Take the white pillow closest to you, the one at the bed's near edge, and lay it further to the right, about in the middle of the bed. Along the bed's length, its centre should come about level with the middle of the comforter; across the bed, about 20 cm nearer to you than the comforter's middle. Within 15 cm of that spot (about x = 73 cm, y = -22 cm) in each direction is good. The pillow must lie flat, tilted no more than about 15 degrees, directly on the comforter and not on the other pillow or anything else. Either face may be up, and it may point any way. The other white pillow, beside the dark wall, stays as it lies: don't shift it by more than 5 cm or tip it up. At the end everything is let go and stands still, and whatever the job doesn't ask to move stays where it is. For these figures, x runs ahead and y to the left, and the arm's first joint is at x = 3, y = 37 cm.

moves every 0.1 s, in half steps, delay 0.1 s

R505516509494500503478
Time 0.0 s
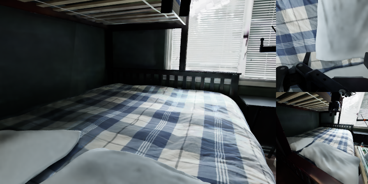C512 R519480349497599514443510418088e637418307

R512534518489500507478
R519558529480498512481
R524572533474498517490
R528570532474496517500
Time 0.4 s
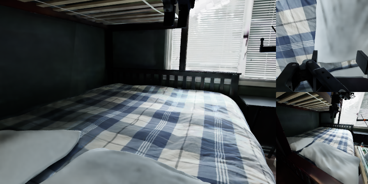C512 R520486352495600509443505418067e638418307

R530572530473496519500
R531572528473496521500
R527568524475498521500
R527570524473498521500
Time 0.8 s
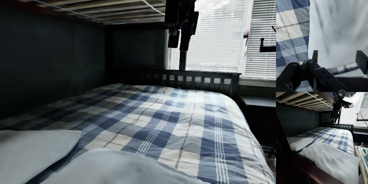C512 R523498357489599495444490418066e640418309

R527572524473498521500
R523568523475498521500
R519572525475498521500
R515578524473498521500
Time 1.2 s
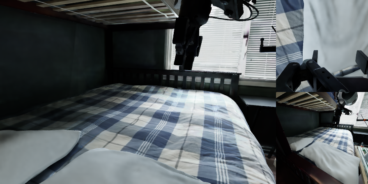C512 R528509362481597482445475420066e640418312

R511574524475498519500
R509580523475498519500
R507582525475498519500
R505576523475498519500
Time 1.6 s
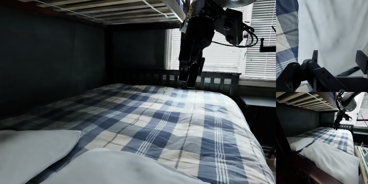C512 R532520365474592469448460424066e638418316

R505580525475498519500
R503584527475498519500
R501580526478498517500
R501586524478498517500
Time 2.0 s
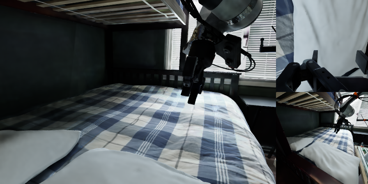C512 R534532368466584457453446430066e630417322

R501588522476498517500
R499578520476496515500
R497580524474496517500
R494582528474496517500
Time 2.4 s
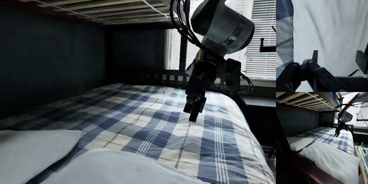C512 R536546369461576448457435437066e617419329

R494580530474496517500
R494586530474496517500
R492590529473498519500
R491584527474498517500
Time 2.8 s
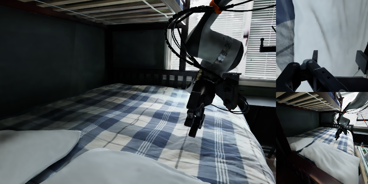C512 R537557370456565438463424446066e601425338

R489586523476498517500
R486578518480498516500
R484568516482498514500
R482556514484498512500
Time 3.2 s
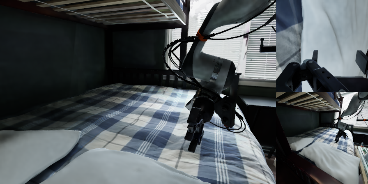C512 R538570371454556431467417455066e588436349

R482540516486500512500
R482530516491500511500
R482522514495502509500
R482516514497502508500
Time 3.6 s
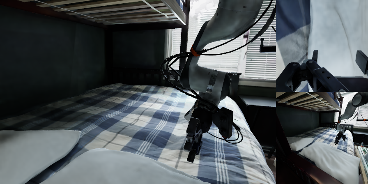C512 R538578371453551428470414459066e582443355

R483512510497502508500
R485512510497502508500
R487512510497502508500
R486512512497504508500
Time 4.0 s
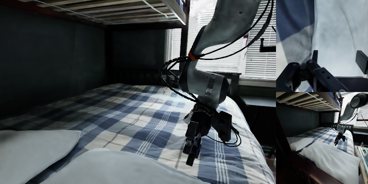C512 R538581371454551427470414459066e581446356

R486508512499504508500
R486502512499504508500
R486498512499502508500
R486494512499502506500
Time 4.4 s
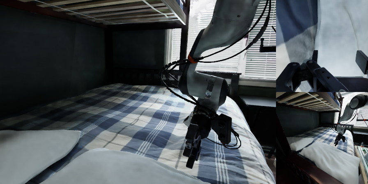C512 R538583371453550427470414459066e580447357

R486494512499502506500
R487494510497504506500
R491496509497504506500
R495496505
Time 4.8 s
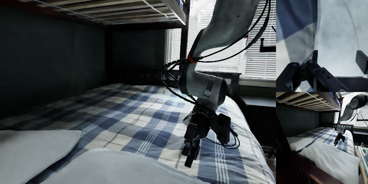C512 R536582372452550428471413459066e580448358

R498498504
hold
hold
hold
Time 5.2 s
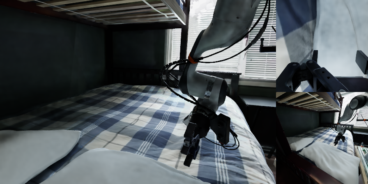C512 R536582373450548428472412461066e581448359

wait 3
R500506498
R500512498
R500516498
R500520498
R500522500
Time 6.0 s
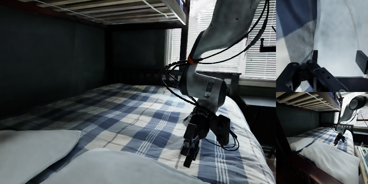C512 R536583373450548428472412461066e580449359

R500520502
R500520502
R499522504
R499520504
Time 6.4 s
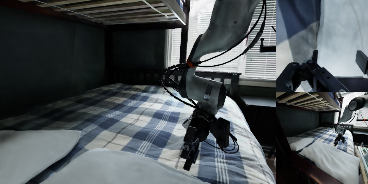C512 R536585372451548427472412461066e579451360

R501522504
R501522504
R501522504502498500500
R501528504
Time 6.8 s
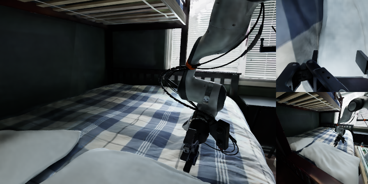C512 R536587372450547427473412461066e578452361

R500500500500500500500
hold
hold
hold
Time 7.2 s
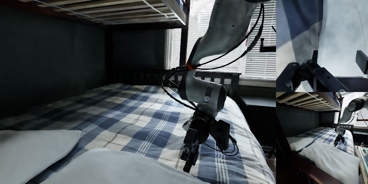C512 R536587372450547427473411462066e579452361

R492502487
R485504472
R477504461
R476506453
R481506455
R492508467505502495500
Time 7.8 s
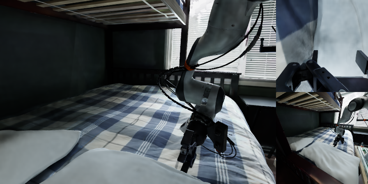C512 R532586368450544426475410463066e578452360

R496508467505502495500
R498508467505502495500
R498508467505502495500
R498508466505500495500
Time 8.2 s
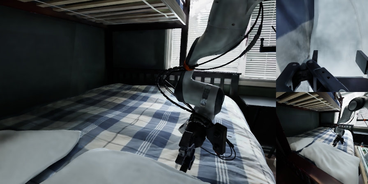C512 R530586366449544426476410463066e578452359

R500508470505500495500
R502508470505500495500
R502508470505500495500
R502508472505500495500
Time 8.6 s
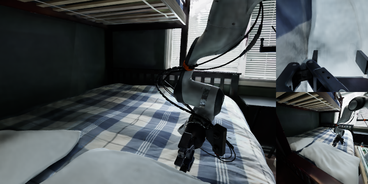C512 R529586364449544426476410464066e577451359

R502506472505500495500
R504506472505500495500
R503506474505500495500
R503506474505500495500
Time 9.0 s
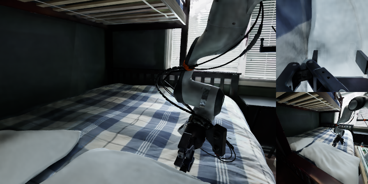C512 R529587364449544426475410463066e577451359

R503506474505500495500
R503506474505500495500
R503506474505500495500
R503506474505500495460
R503504474505500495460
R503502474503500494460
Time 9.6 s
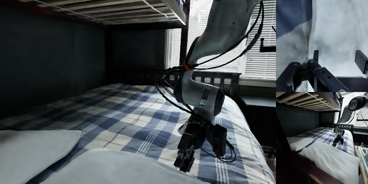C512 R529587364449545427475411463059e577451358

R501498474502498496460
R500492482502500498460
R499486492502500500464
R502474502500500500469
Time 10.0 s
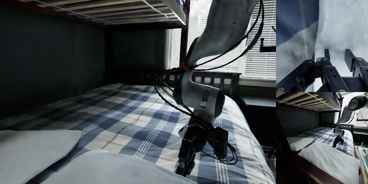C512 R529588360451546426474411462031e577450357

R503464508498502502471
R502434514494500503472
R502406518489500505472
R503390523487500506490
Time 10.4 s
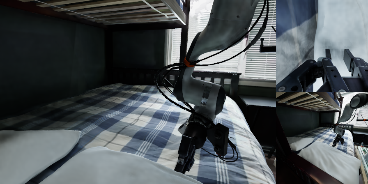C512 R528583360449545427475411463027e579447355

R509382527487500506474
R515414528490500503476
R521444525492500501478
R524470521494498499479
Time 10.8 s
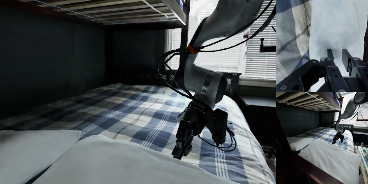C512 R526570361447541425478409466021e584441353

R524484519494498497480
R524490519494498497480
R524490521494498497480
R520490521494498497490
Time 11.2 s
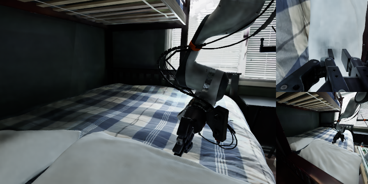C512 R526568361447540425478408467020e585439352

R512494518
R502498512
R495502505
R492504501
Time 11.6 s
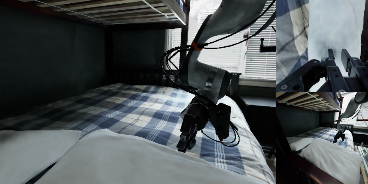C512 R529566363448539424478408468019e587439354

R494506499
R494506499
R494506499
R494506499
R494506497
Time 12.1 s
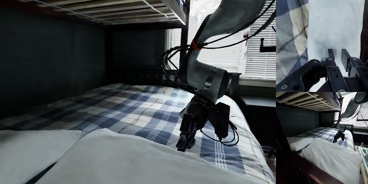C512 R529566363448539424478408468019e586440354

R496506498
R496506498
R496504498
R496504498
R502486512
R511468526
R527436556504500499490
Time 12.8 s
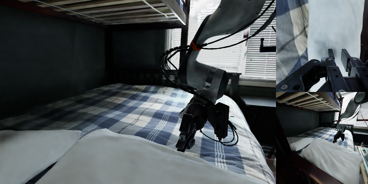C512 R529566364449539423478408468019e586440354

R544404584506498497490
R559378606509500495490
R552396585508500497490
R556392586508502497490
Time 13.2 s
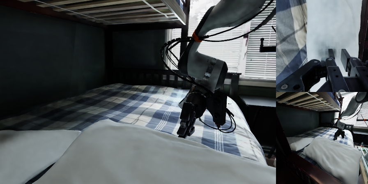C512 R532558374451542424476409465018e590437353

R558394586509502495490
R560388598511500495490
R559380610511502493490
R558376618511506493490
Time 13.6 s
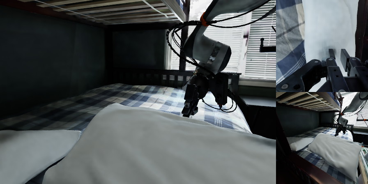C512 R538546388452548427472412460017e596433352

R549388609511508495490
R538402596509510495490
R530412582504510497490
R523430553500506498490
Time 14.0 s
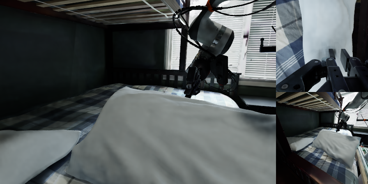C512 R544534406451557434466418455017e601431353

R519434555500508498490
R518438561500512498490
R519436575500514498490
R518444561500512500490
